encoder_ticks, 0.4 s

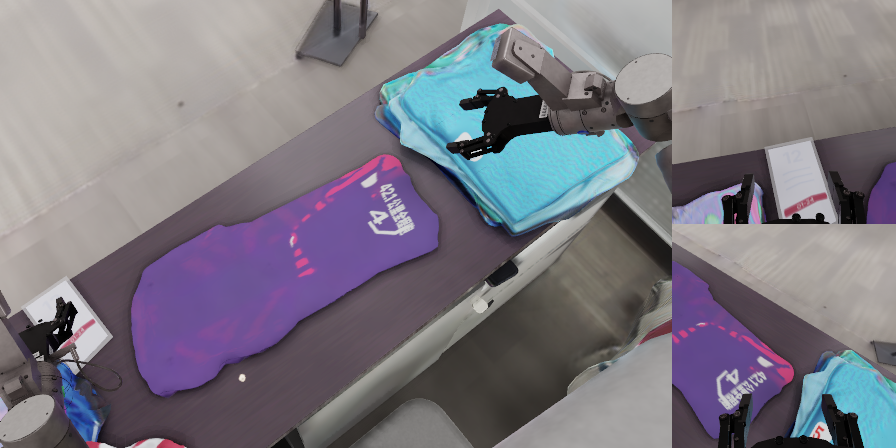R joints -17 36 28 -102 1 28 60, 417 -391 201, 66 39 -65, 56 -82 8, 65. L joints -7 11 7 -87 -8 38 -3, 573 234 114, 81 -10 -58, -14 -99 -2, 70. Camera 125 59 943, 34 -26 -90, -61 -79 0
1859,2459,2368,883,2059,2367,2734,65,1965,2172,2131,1060,1957,2485,2019,70

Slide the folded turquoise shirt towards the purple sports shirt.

1814,2588,2356,1037,2113,2160,2804,64,1965,2172,2131,1060,1957,2485,2019,70
